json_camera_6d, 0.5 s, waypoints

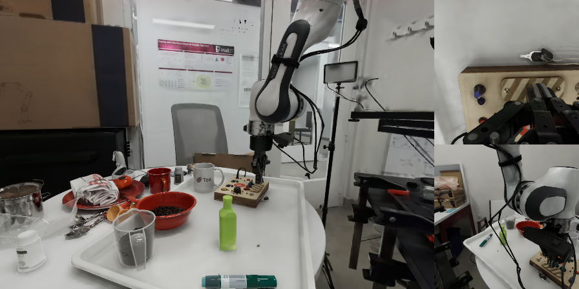R 147 130 745, -1 98 17, -46 15 -87, 0. Camera 322, 1 -98 -18
{"arm": {"position": [0.147, 0.130, 0.745], "rotation": [0.887, 0.088, -0.453, -0.462, 0.151, -0.874], "gripper": 0.000}}

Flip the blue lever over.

{"arm": {"position": [0.129, 0.134, 0.759], "rotation": [0.894, 0.083, -0.441, -0.449, 0.156, -0.880], "gripper": 0.000}}
